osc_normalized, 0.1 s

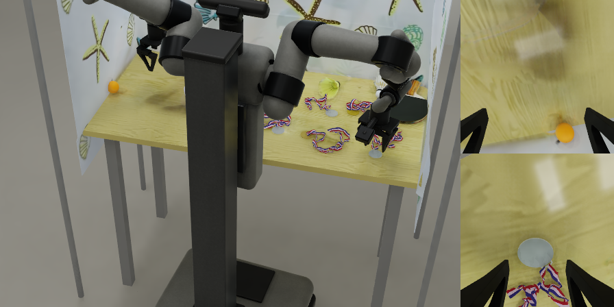R 256 -365 36, 0 -1 -100, 25 97 -1, 53. L 319 353 133, 0 0 -100, -98 18 0, 89. Base. Camera -1504 -574 1332, 74 28 -61, 35 -94 0

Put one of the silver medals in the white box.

[-0.001, -0.008, -0.005, 0.001, -0.002, -0.007, -0.16, 0.000, 0.000, 0.000, 0.000, 0.000, 0.000, -0.98, 0.000, 0.000, 0.000]
